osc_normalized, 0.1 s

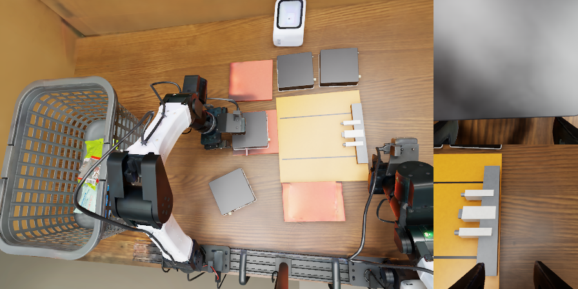R 270 -231 100, 70 2 -71, 3 -100 0, 37. L 356 170 29, -5 -35 -94, -100 -2 6, 69. Camera 145 -11 858, 21 24 -95, 4 -97 -24

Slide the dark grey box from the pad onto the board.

[0.000, 0.000, 0.000, 0.000, 0.000, 0.000, 0.31, -0.003, -0.008, -0.001, 0.000, 0.000, 0.000, -0.33]
